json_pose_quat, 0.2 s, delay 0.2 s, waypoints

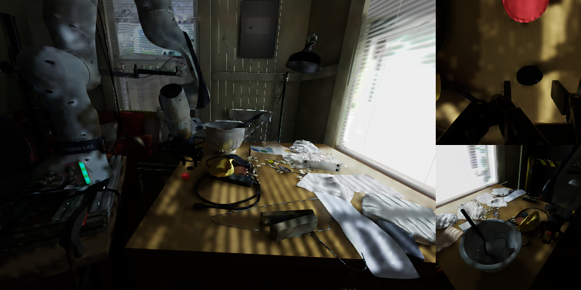R 361 35 24, 25 36 -90, -82 58 0, 50. Camera 182 -676 324, 38 88 -28, 92 -40 2
{"arm": {"position": [0.361, 0.035, 0.024], "rotation": [0.199, -0.449, 0.865, 0.105], "gripper": 0.050}}

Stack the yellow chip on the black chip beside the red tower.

{"arm": {"position": [0.367, 0.034, 0.040], "rotation": [0.200, -0.449, 0.864, 0.105]}}
